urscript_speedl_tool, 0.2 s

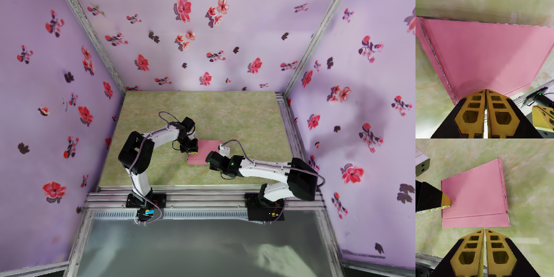R 50 873 354, -23 83 51, 95 32 -8, 0. L -66 909 428, 41 91 -10, 91 -41 -1, 0. Camera 951, 1 87 50, 100 -1 0

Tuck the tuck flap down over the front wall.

speedl(in_tool([0.043, 0.000, 0.025, 0.02, -0.61, 0.01]), a=5) # right
rq_move(255) # right
speedl(in_tool([0.000, 0.000, 0.000, 0.00, 0.00, 0.00]), a=5) # left
rq_move(255) # left
